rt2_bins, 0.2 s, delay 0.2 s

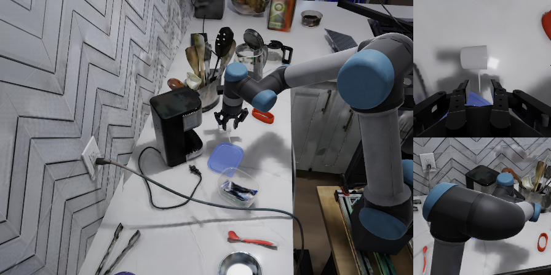R 574 -272 77, 5 -13 -99, -94 -35 0, 34. Camera 500 686 976, 12 -69 -71, -99 -17 -1

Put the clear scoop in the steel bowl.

0 129 128 124 128 128 128 172
